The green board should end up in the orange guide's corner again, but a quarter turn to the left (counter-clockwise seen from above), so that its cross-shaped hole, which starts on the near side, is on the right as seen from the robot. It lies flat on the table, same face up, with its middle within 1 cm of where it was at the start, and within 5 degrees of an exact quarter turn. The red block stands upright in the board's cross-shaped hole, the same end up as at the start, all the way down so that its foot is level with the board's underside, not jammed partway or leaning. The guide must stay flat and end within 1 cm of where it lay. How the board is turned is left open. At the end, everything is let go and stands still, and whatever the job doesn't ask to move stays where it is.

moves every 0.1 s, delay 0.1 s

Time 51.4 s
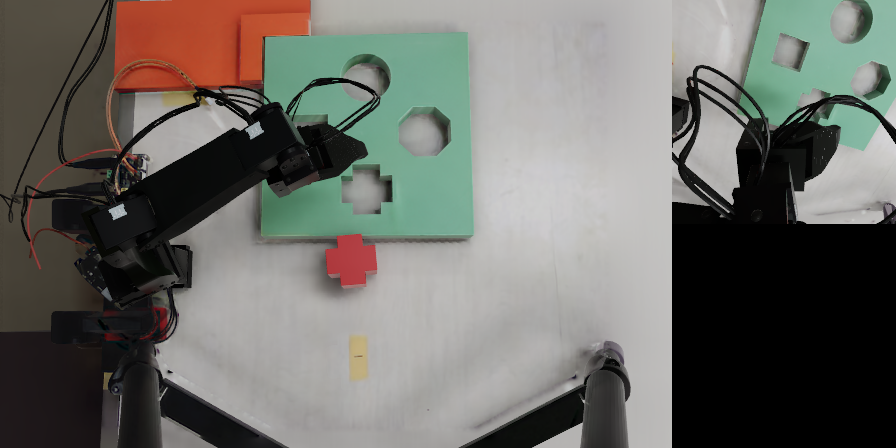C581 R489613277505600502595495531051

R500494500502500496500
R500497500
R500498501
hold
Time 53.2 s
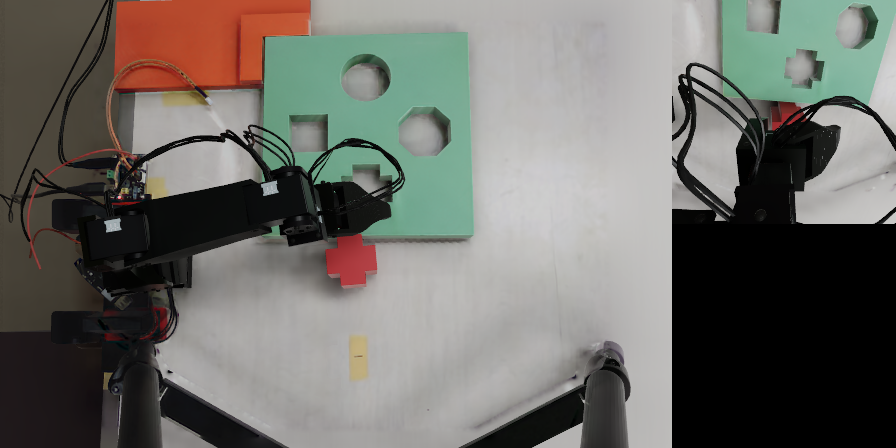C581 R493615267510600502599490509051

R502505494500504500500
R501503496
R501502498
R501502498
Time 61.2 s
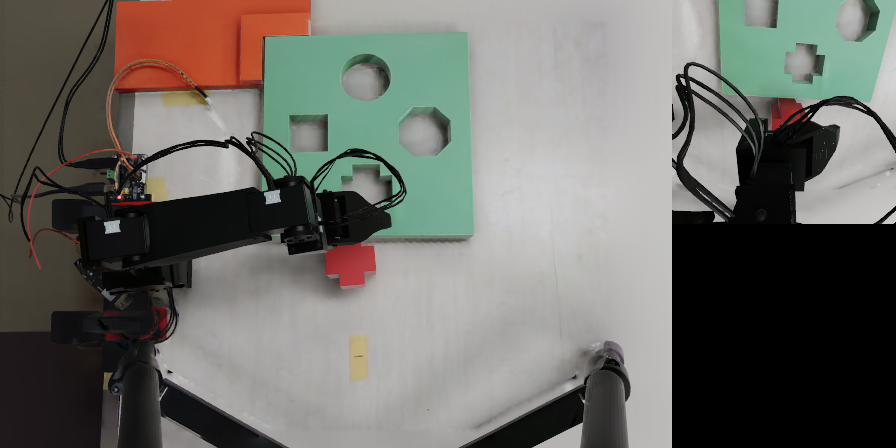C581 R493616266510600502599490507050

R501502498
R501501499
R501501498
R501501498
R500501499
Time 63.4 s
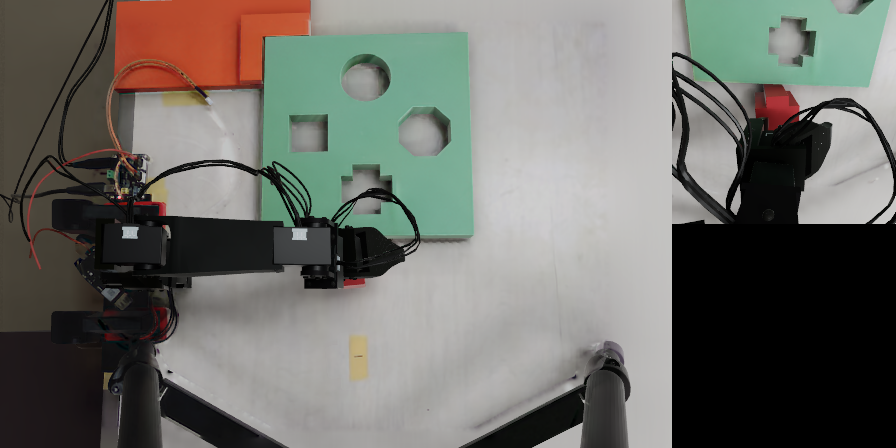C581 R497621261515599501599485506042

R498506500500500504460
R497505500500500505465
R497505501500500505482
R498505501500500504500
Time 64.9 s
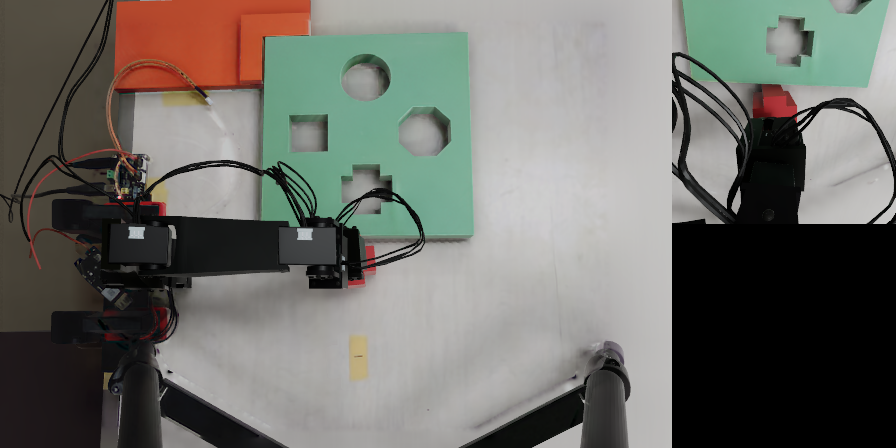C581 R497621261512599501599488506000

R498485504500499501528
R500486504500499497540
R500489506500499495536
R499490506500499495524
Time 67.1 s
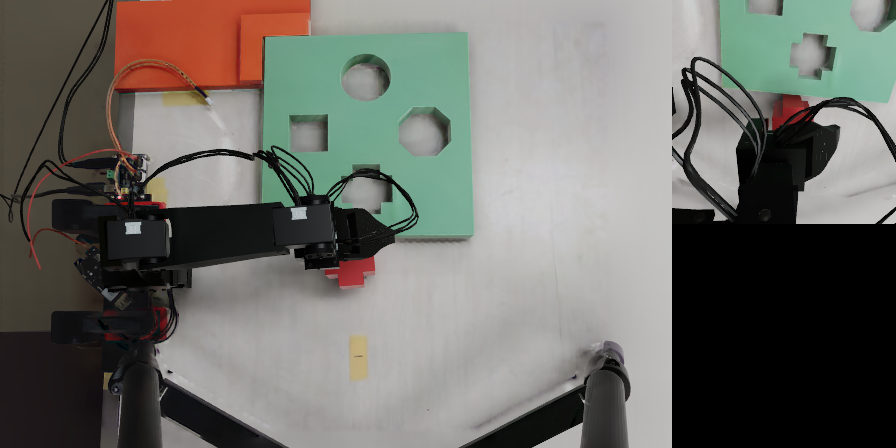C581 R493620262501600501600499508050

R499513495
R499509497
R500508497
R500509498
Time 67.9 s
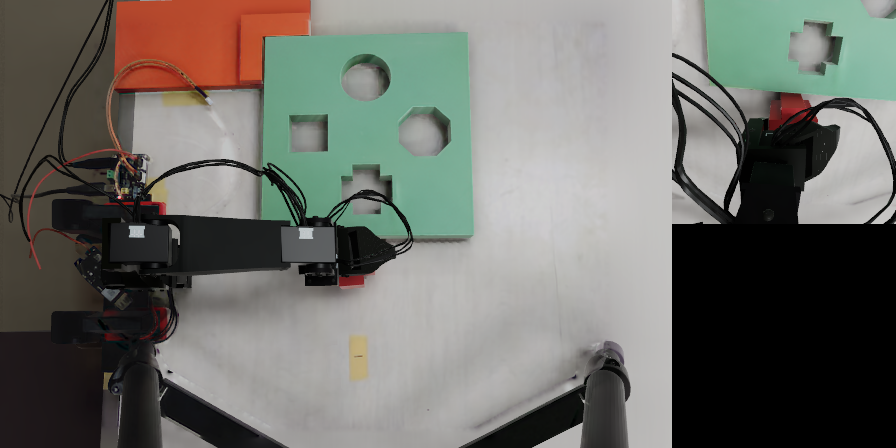C581 R494627261501600501600499508049

R504502499500500501491
R502501499500500501460
R500501499500500501460
R500502499500501501460
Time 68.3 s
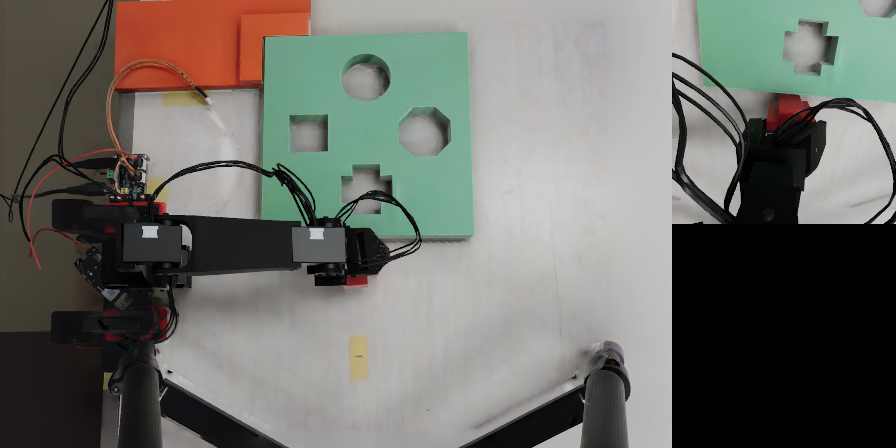C581 R495627261502600501600498508041

R500501499500500501460
R500501499500500501460
R500502499
hold
hold
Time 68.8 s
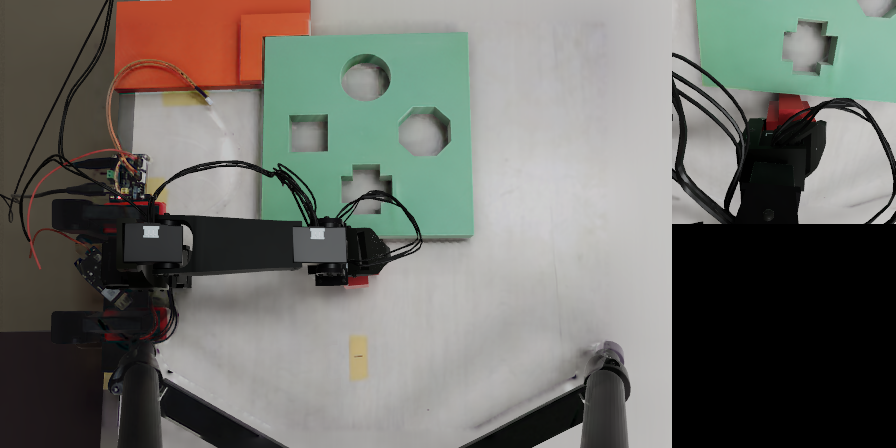C581 R495627261502600501600498508041

hold
R500492499
R500484499
R502478499
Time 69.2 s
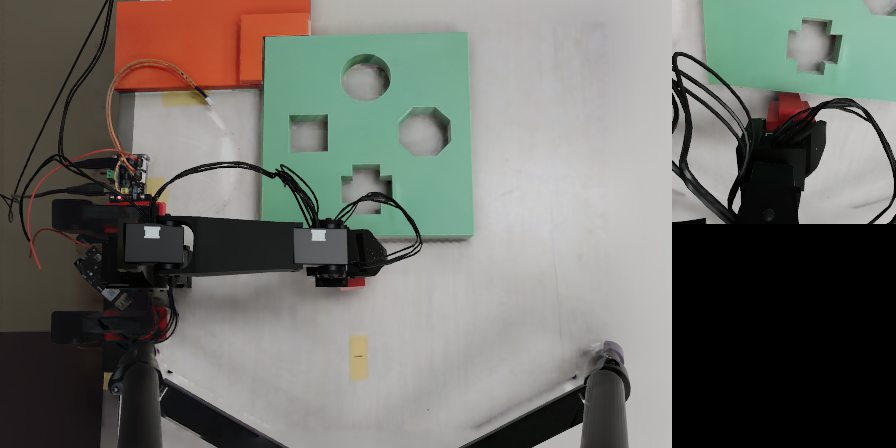C581 R494625261497600501600503507041

R502474499
R502482499500500496490
R502493500500500496490
R500497500
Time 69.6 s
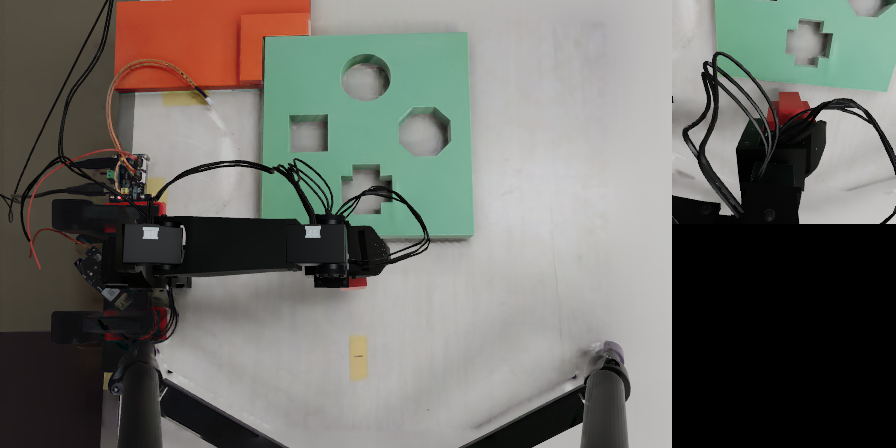C581 R495619261498600501600502507041

R501497500
R501497500
R501498500
hold
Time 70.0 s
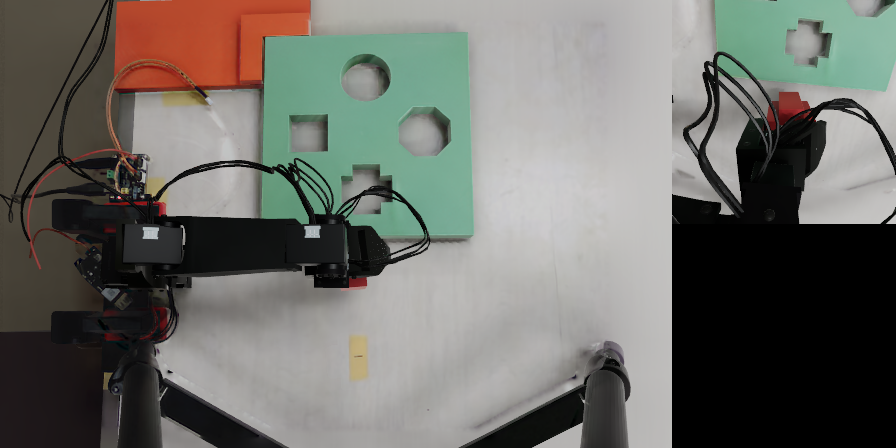C581 R495619261498600501600502507041

hold
hold
hold
R502499509500502499490
R503499519500503499490
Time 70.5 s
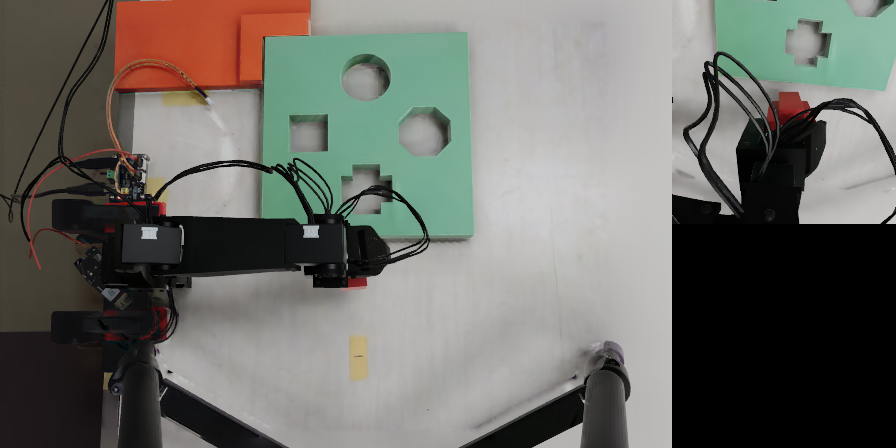C581 R495618261500600501600500504041

R504500525500501500490
R504501523500501501490
R504501520500501501490
R502501516
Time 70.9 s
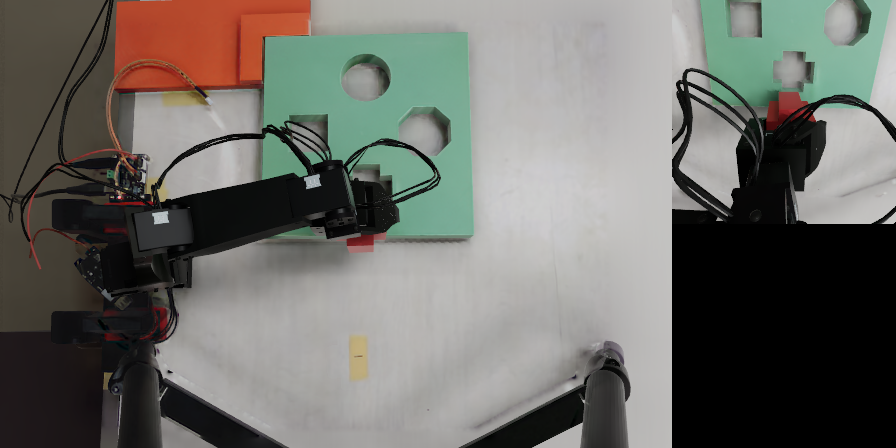C581 R497617270502600501600498500041

R502502513500500501490
R501503511
R501503510
R501502509499500502490
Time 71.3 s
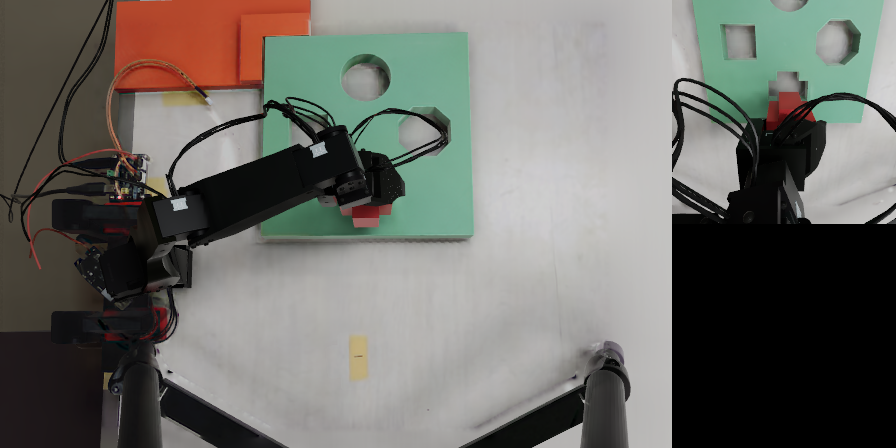C581 R498617274503600501600497500041

R500502506
R500505504
R499508504
R499508504
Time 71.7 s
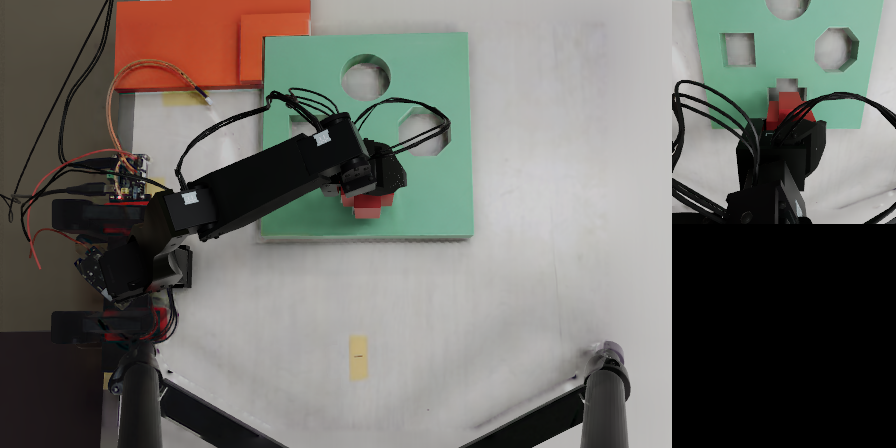C581 R498618276502600501600498499041

R499504503
R499502502
R499503502
R499503502
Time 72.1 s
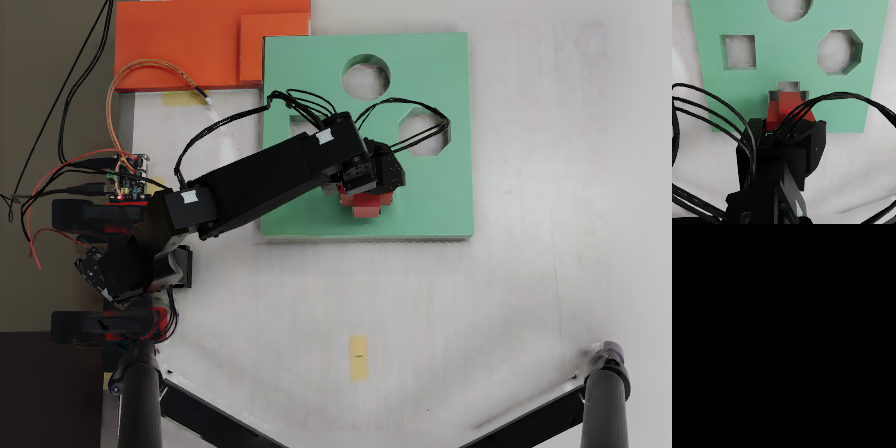C581 R498619276500600500600500499041

R499502502
hold
hold
hold
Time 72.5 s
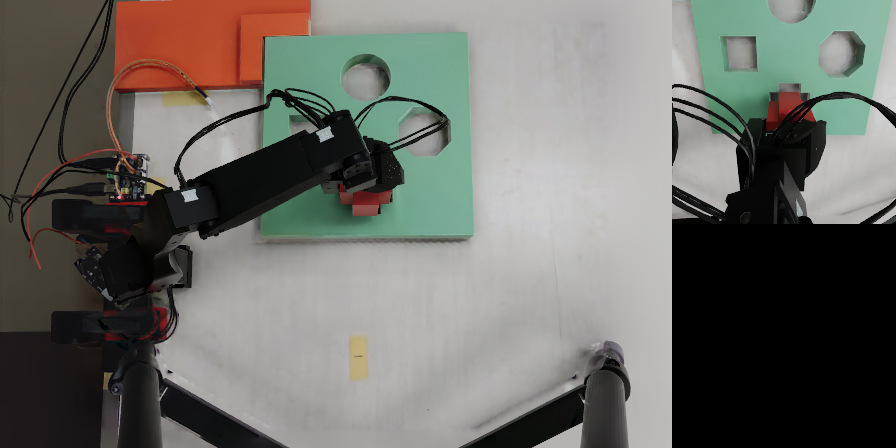C581 R498620276500600500600500499041

hold
R500500501
R500501502
R499502501
R500503500
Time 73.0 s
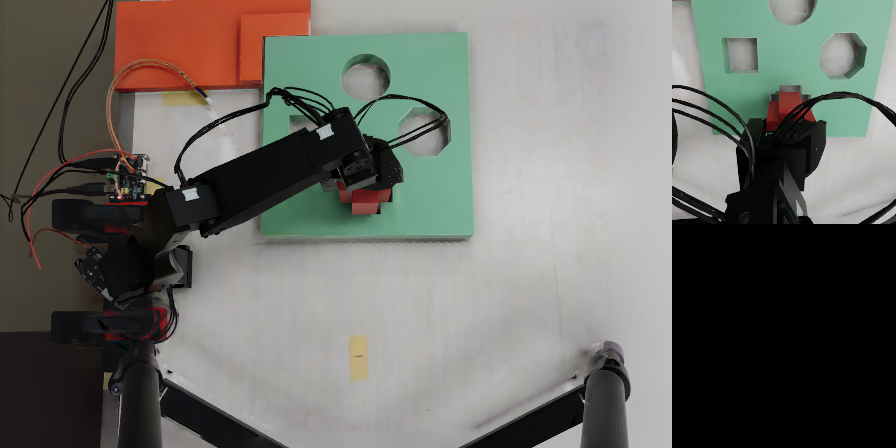C581 R498620277501600500600499500041

R500503500
R500503500
R499502500
R499502500
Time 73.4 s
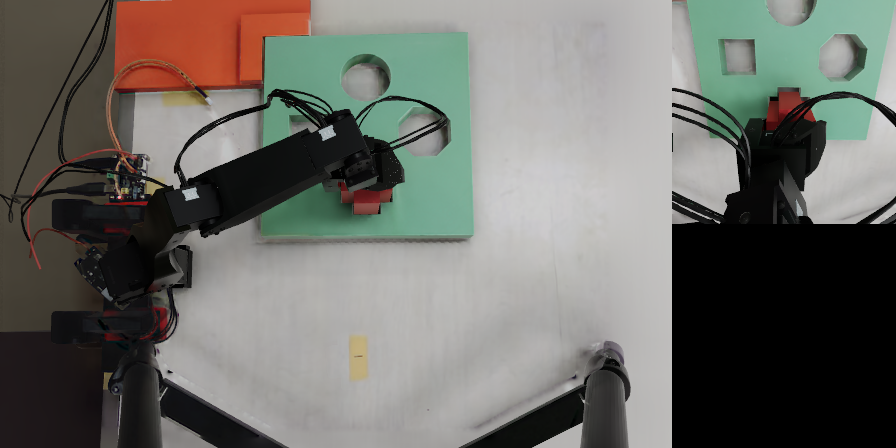C581 R498622277499600500600501499041

R500502500
R500503500
R499505500
R499506500
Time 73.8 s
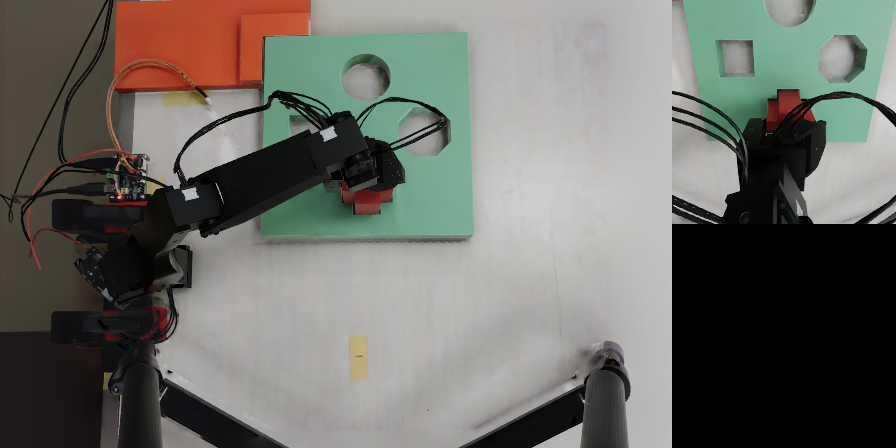C581 R498623277500600500600500500041

R499503500
hold
hold
hold
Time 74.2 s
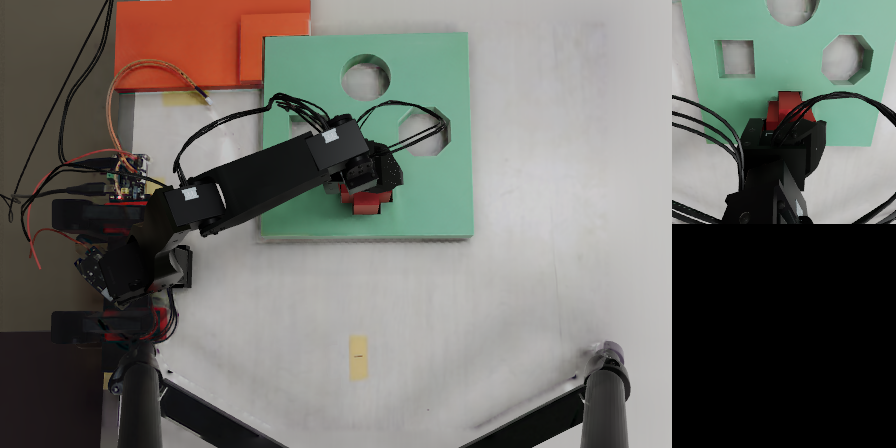C581 R498624277499600500600501500041

R500502500
R500506500
R501504500
R500504500500500499490
R500506499
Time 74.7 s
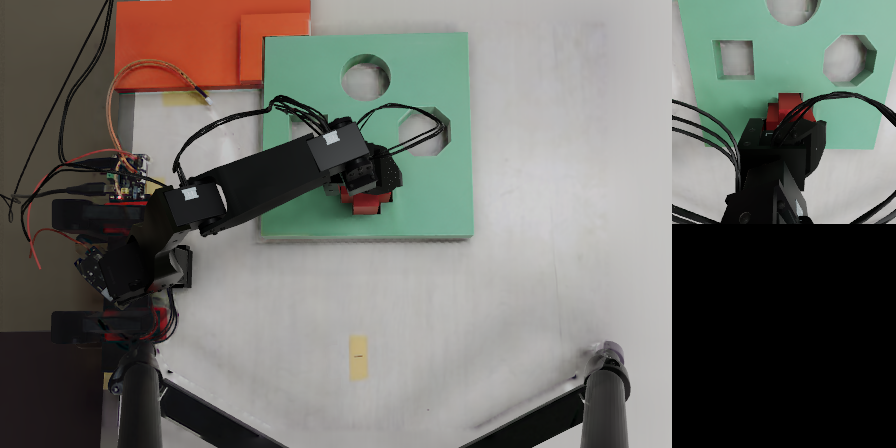C581 R498626277501600500600499500040

R500504499
R500503500
R500502500
hold
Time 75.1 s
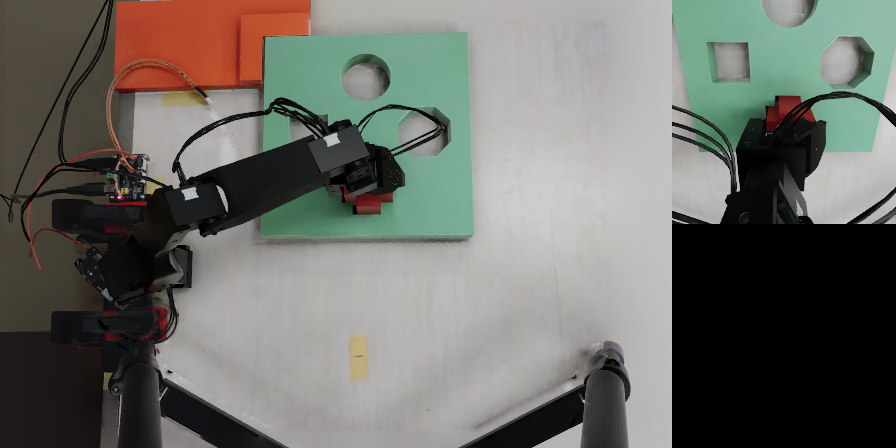C581 R498627277502600501600498500041

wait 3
R498501499500500500514
R497501499500500500506
R496493500500500501506
R498483501
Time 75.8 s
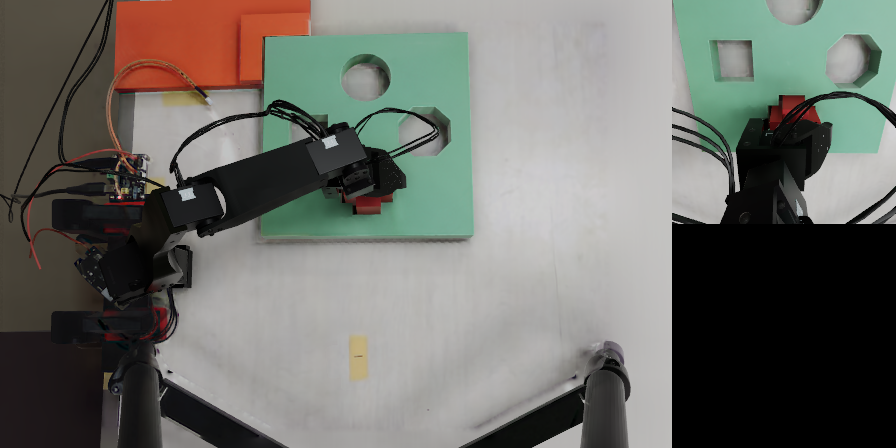C581 R497627277499600500600501499046

R498478500501500497500
R497478499502501497500
R496484494502505496500
R495491489502508494500
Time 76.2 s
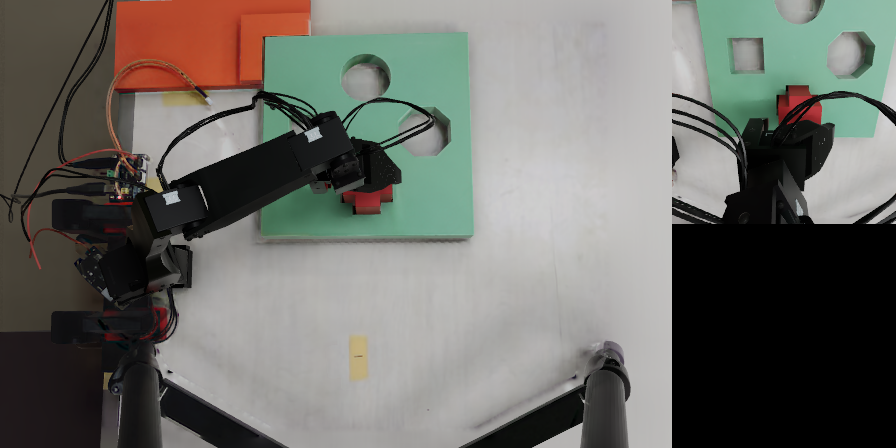C581 R495619276503600501600497497047

R492495485502510495505
R493497484502511494505
R494497486502510494505
R496498491501506497500
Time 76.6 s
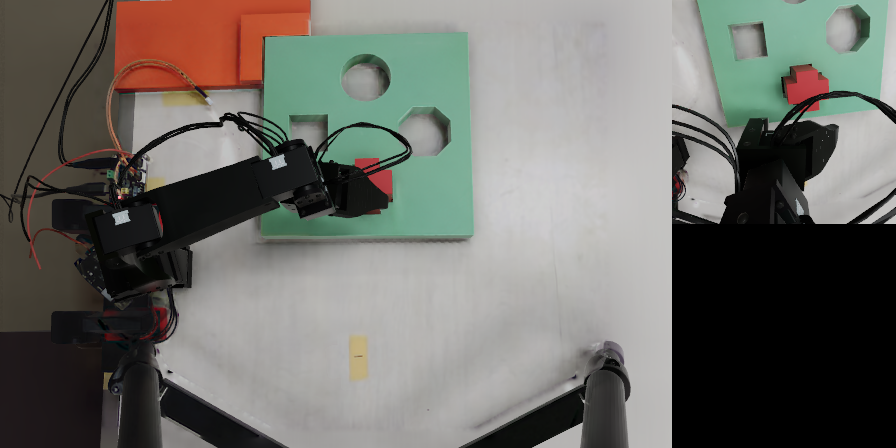C581 R492618271509600503598491485051

R498498493501505497500
R498498492501506496500
R497498492501506496500
R497498492501506497500
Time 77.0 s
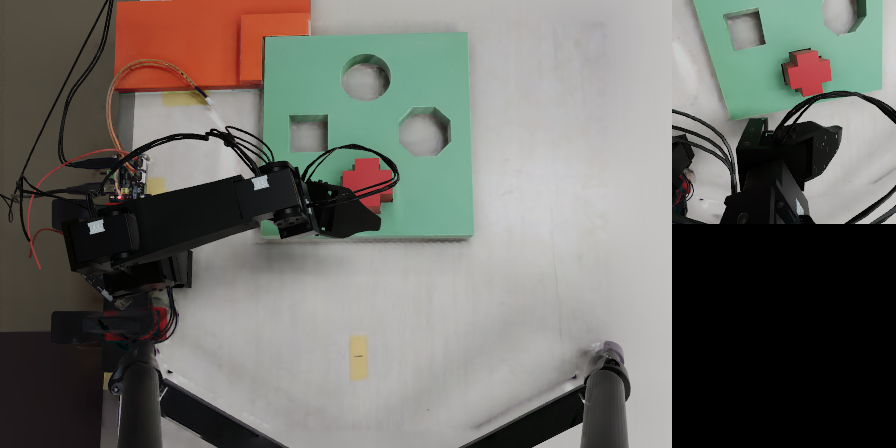C581 R491618268512599503597489478052

R498498492501505497500
R498498493501505496500
R498498494501504497500
R499498497500502498500
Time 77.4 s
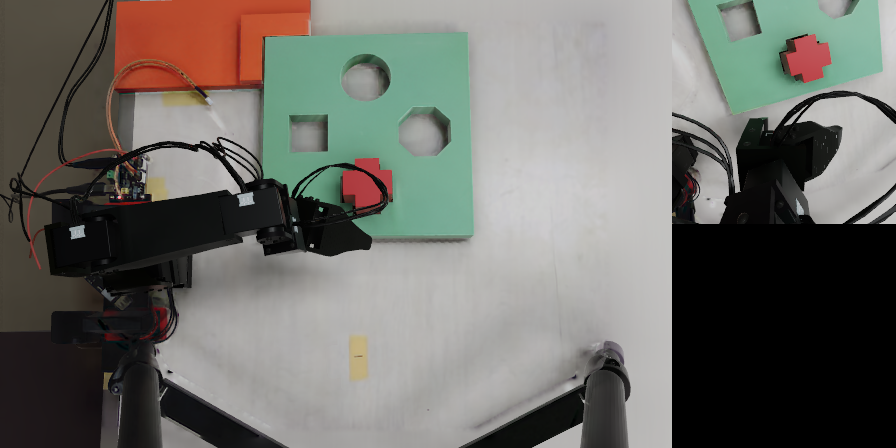C581 R489618265515599503595486472052

R500499499
R501499499
R501498499
R501498499
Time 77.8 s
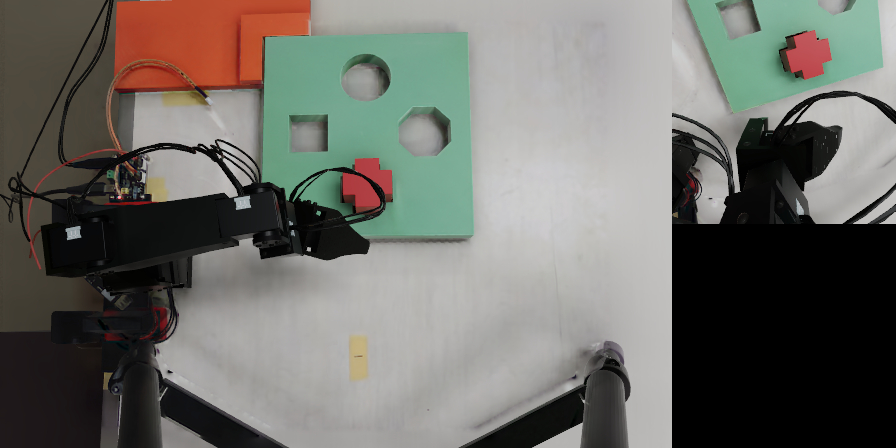C581 R489618265515599503595486471052

hold
hold
hold
hold
hold
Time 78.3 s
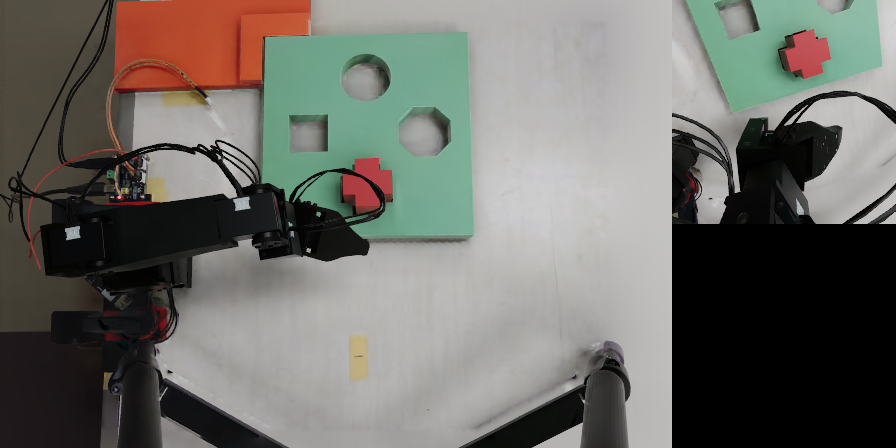C581 R489617265515599503595486471052

hold
hold
hold
hold
